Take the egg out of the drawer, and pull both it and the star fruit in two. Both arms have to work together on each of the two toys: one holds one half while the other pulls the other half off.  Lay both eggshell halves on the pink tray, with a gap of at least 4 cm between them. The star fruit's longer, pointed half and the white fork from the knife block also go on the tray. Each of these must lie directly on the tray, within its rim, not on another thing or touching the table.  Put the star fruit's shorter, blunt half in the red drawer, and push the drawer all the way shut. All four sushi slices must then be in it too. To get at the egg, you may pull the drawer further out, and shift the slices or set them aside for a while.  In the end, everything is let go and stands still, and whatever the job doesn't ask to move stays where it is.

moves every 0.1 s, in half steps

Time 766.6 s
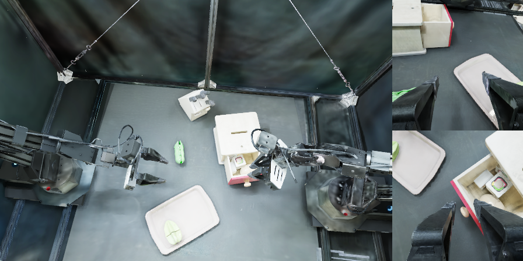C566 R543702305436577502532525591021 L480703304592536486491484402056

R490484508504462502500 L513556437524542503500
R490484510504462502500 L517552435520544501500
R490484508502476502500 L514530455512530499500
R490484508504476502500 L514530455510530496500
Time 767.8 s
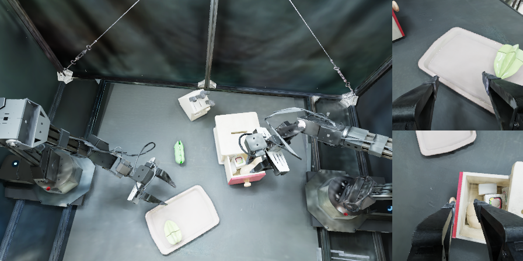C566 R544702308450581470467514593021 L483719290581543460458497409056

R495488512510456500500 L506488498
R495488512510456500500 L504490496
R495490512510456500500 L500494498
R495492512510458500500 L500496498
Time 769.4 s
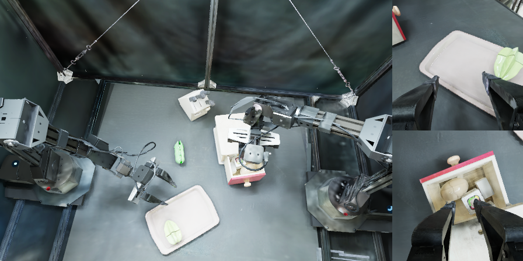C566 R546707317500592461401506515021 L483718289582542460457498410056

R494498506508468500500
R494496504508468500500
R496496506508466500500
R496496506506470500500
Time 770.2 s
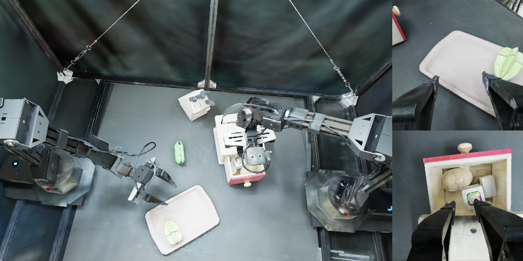C566 R546709320511594467401508491021 L483718289582542460457498410056

R492486494
R494486496
R494488494
R496488498
R496490500
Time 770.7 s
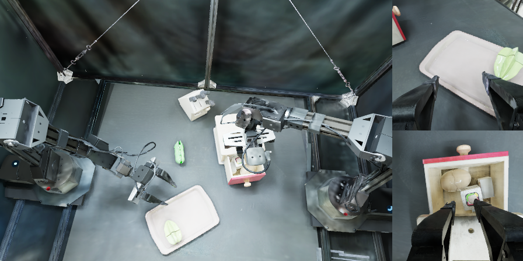C566 R545708319511594467401508490021 L483718289582542460457498410056

R500494500
R500496498
hold
hold
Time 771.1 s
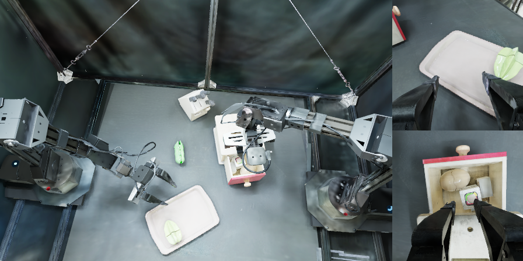C566 R545707319510594467401507490021 L483718289582542460457498410056

hold
R499512488514498507479
R495524478529494513479
R493534468537492518491
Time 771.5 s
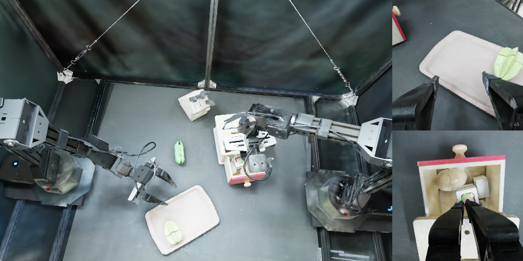C566 R544709317505597478401502488000 L483718289582542460457498410056

R496536466539492518500
R497538470541492516500
R499538470541492516500
R501542472532492511500
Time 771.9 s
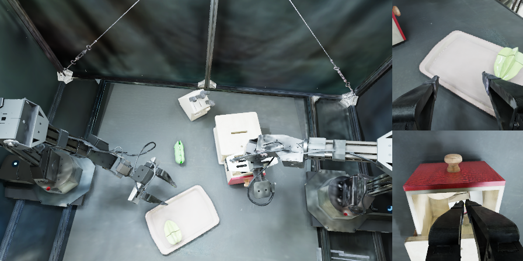C566 R542714311494600502402495484000 L483718289582542460457498410056

R503544474522494509500
R507546488510496502500
R506546496
R506544508510500498500
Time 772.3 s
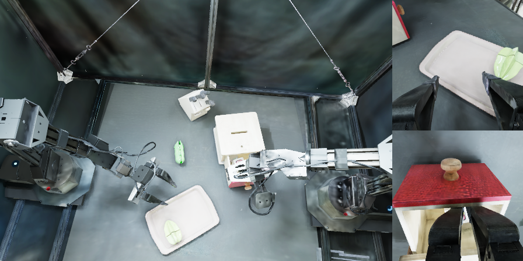C566 R542720309489599509402491481000 L483718289582542460457498410056

R507542516518502499500
R505532522530500499500
R505524526538498500500
R505518518528496497500
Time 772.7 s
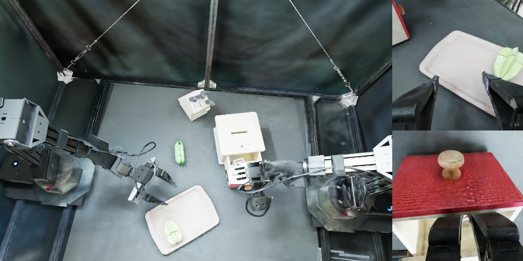C566 R541722313487596526402492481000 L483718289582542460457498410056

R506516508514496497500
R508516506504498494500
R510518502
R512502493488504491525
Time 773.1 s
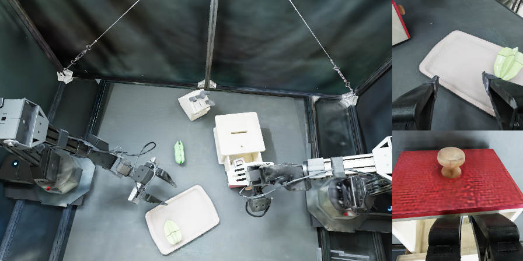C566 R541722313487595528402493480003 L483718289582542460457498410056

R517488483478508489525
R517488487473520487518
R512488497474530489500
R510496502477536487500
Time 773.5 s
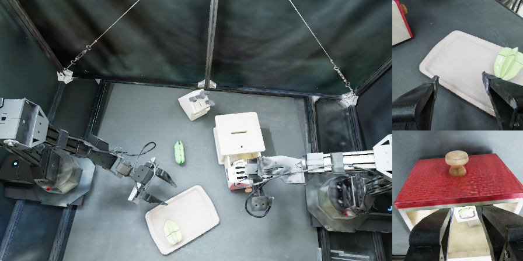C566 R544720310497599515400499492024 L483718289582542460457498410056

R512504503477536485500
R512506503479536485500
R512504505479536483500
R512504505479536483500
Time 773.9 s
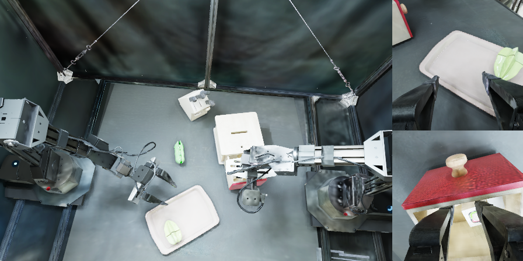C566 R547721309509600502401508511024 L483718289582542460457498410056

R512504505479538483500
R512506505479536485500
R510506504479534485500
R508516504486524491500
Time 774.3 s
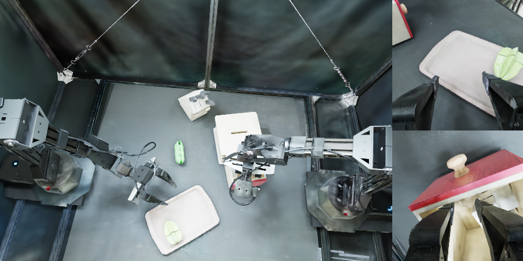C566 R549722309517598488406519528024 L483718289582542460457498410056

R506524502492514496500
R502518500496506498500
R506514502498506496500
R506510504
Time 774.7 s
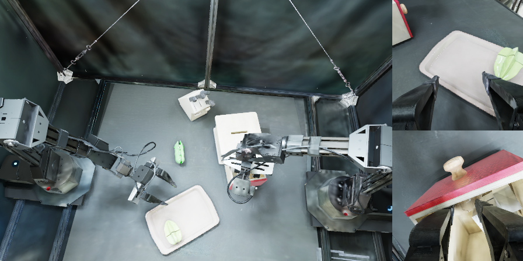C566 R549723309517598486407520531024 L483718289582542460457498410056

R506508504
R506508502504488500500
R508508504508472502500
R508506500512460503500
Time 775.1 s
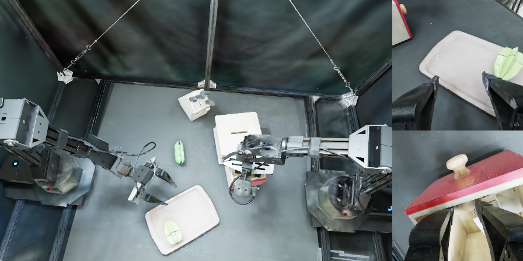C566 R550724310517598490405519523024 L483718289582542460457498410056

R506502498512456505500
R506500498510454504500
R506502498506454502500
R504502500500456502500
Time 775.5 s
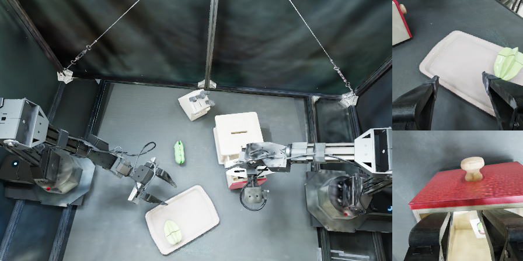C566 R550724310516599498401516497024 L483718289582542460457498410056

R504502500496456500500
R504502502490458500500
R504502502486458497500
R504502504484460497500
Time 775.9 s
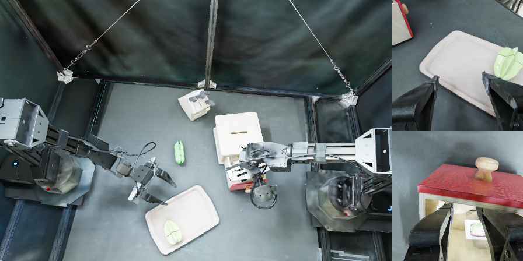C566 R550724310517599497406515468025 L483718289582542460457498410056

R504502506484462495500
R500500506484460497500
R500502506484460497500
R500502504484458497500
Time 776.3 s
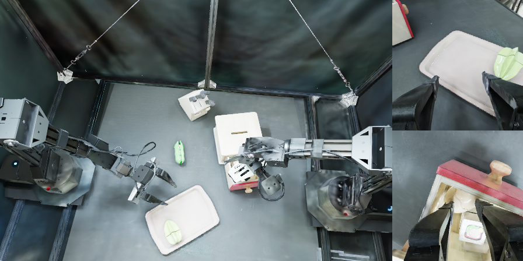C566 R550724311520598492418512444025 L483718289582542460457498410056

R500500504486458499500
R500502504488458499500
R500502504488458499500
R498500502492474500500
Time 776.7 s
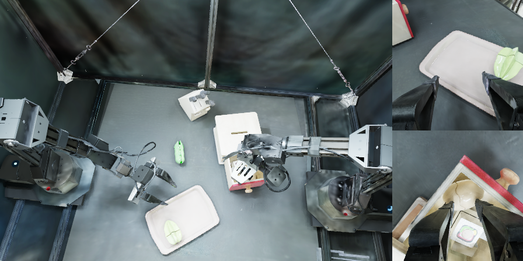C566 R550724311522597490435506424025 L483718289582542460457498410056

R502500502496490498500
R494478504498502498500
R490454506498506498500
R490450510496520498500
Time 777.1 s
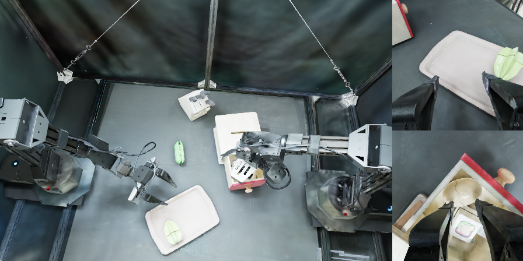C566 R549720311524596488436506424025 L483718289582542460457498410056

R490454510496532498500
R491462512496540498500
R491466512496544498500
R491468512496546498500
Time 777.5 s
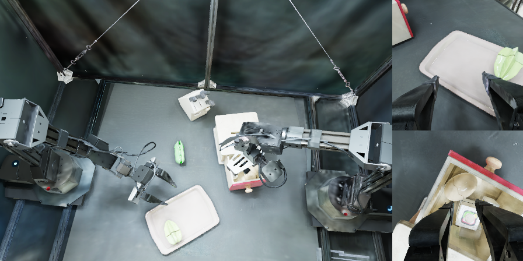C566 R548715312523595480419507441025 L483718289582542460457498410056

R493468512496546498500
R493470514496546498500
R491470512496548498500
R491470512494548498500
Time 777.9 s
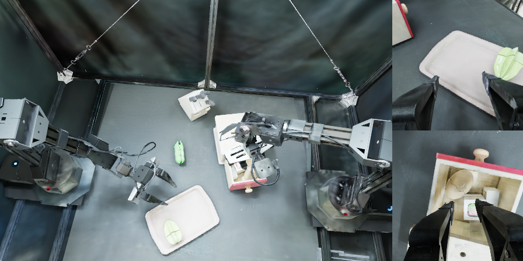C566 R548711313519594472406509466025 L483718289582542460457498410056

R491468512494548498500
R494476510498530500500
R496482508500514502500
R496488504
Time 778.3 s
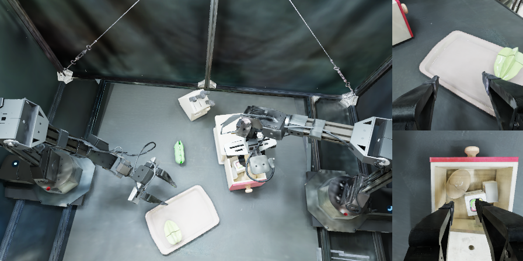C566 R547709314516593468402510481025 L483718289582542460457498410056

R496488504
R496488506
R496490506
R496492504
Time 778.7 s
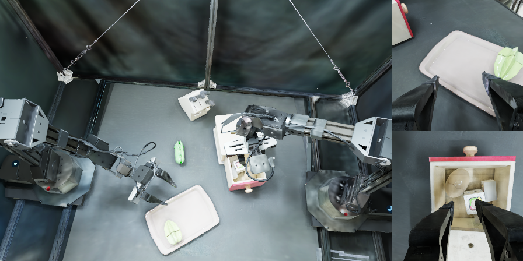C566 R547708314515594468402509482025 L483718289582542460457498410056

R498494504
R500496502
hold
hold
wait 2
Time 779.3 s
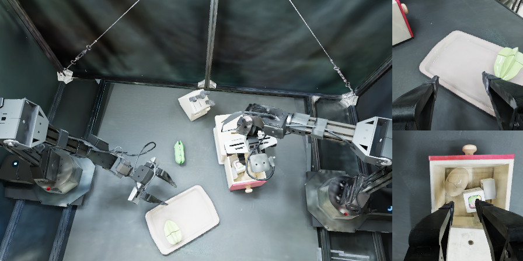C566 R547708315514594468402509483025 L483718289582542460457498410056

R502514494514498493513
R502528490527498485513
R505538480535492482508
R509544474537490478500
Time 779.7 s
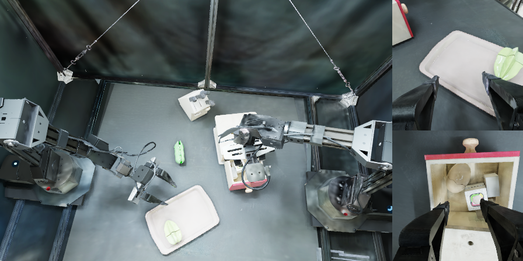C566 R547710314520597484403518486037 L483718289582542460457498410056

R511550478535490478500
R513554483531492479500
R520562491521494485500
R524566493511494488500
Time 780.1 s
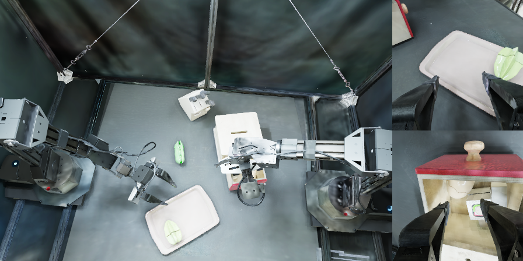C566 R548718312528596500405528488037 L483718289582542460457498410056

R520552497504496490500
R518542497502496494500
R518540495500496494500
R518536495500496494500
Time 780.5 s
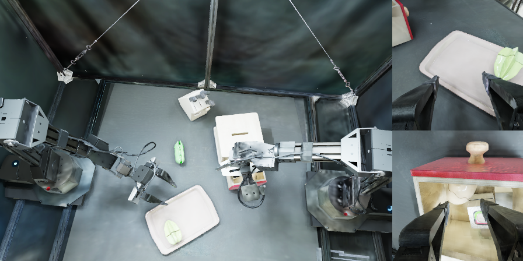C566 R549721312528596502405528488037 L483718289582542460457498410056

R518530497500496492500
R512528495496492502500
R506528492494490510500
R502526490489488516500
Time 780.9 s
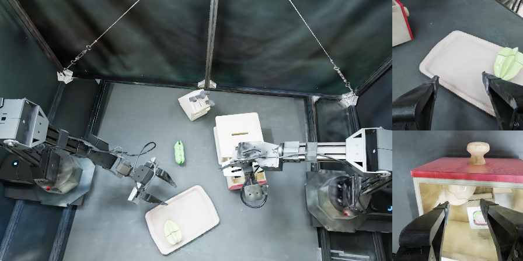C566 R548722312522597501404522485037 L483718289582542460457498410056

R498526490489486520500
R506530490496498504506
R512532493505510486506
R516530493505508484505
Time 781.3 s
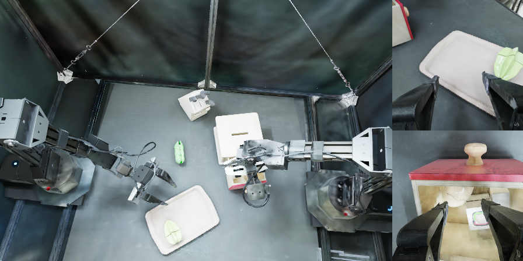C566 R548722312518598500402517486040 L483718289582542460457498410056

R512530495503500486500
R512530497500498490500
R512530495500498490495
R512530497500498492495
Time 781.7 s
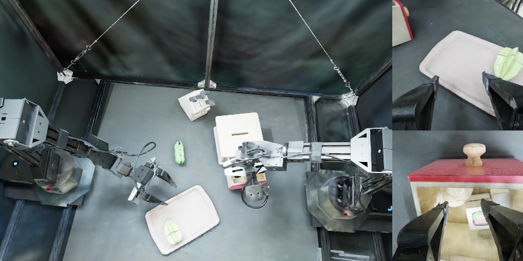C566 R548722312519598501403518488037 L483718289582542460457498410056

R512530497498498492492
R516530497498498490493
R516528497498496490495
R516528497498496490500
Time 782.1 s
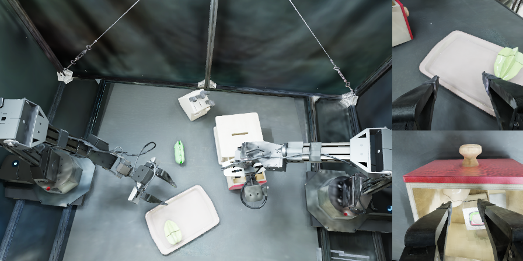C566 R547723312517598501402517488030 L483718289582542460457498410056

R520528497499498488500
R520528497499498488500
R520528497499498488500
R520528497492486490500
R518526497484474489500
R518526499478470489500
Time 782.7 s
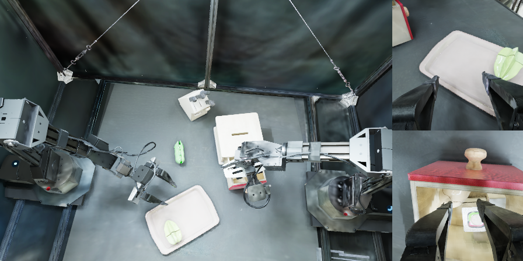C566 R548723311519598497404518477029 L483718289582542460457498410056

R518522505478470491500
R514522507478472493500
R514520507478472495500
R512518507486482493500
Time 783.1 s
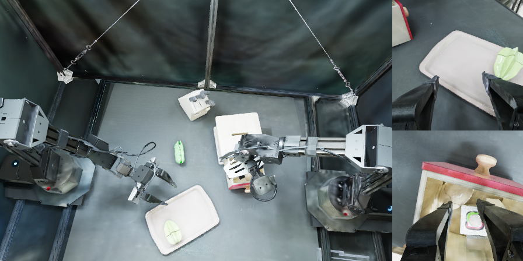C566 R548723311521597488410514458028 L483718289582542460457498410056

R512520507494494494500
R510520504498498494500
R512518505498498494500
R512520505508512492514
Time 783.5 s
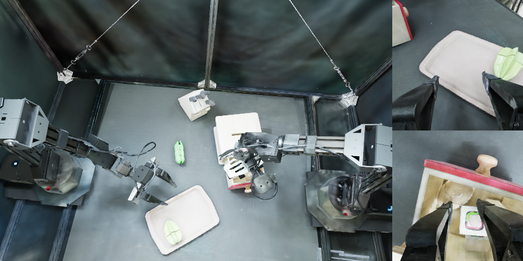C566 R548723311521597487410514458031 L483718289582542460457498410056

R512520505516524493514
R510522500522528493510
R508524496524528495500
R510530496522524493500
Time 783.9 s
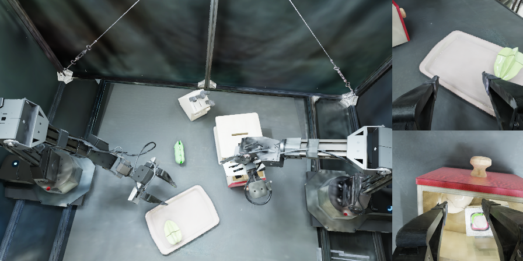C566 R549723311521598495404519478041 L483718289582542460457498410056

R512536497520520493500
R512534501512510493500
R512532501504502492500
R512530503502498494500
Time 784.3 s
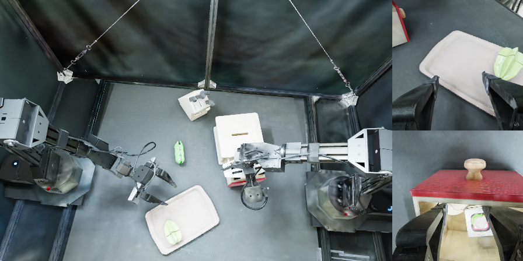C566 R548723311520598500403520487041 L483718289582542460457498410056

R512532503500498494495
R514530503500498492495
R514530501500498492492
R516528501500498492492
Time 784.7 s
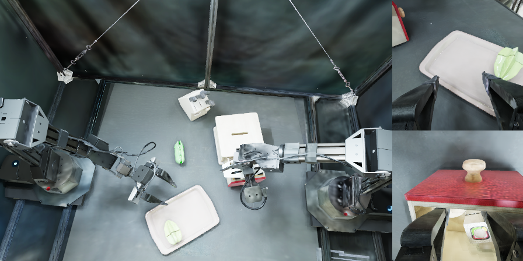C566 R548725311521598501403521487033 L483718289582542460457498410056

R514522499500498492492
R510518498500498494492
R510518498498498496492
R508518498498498496492
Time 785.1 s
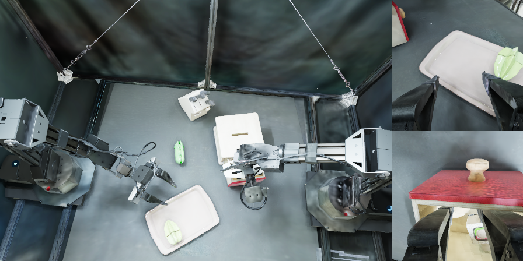C566 R549725312522598501403522488025 L483718289582542460457498410056

R506518498498496496492
R506520498498496496492
R504518498500498498492
R504520498498498498492
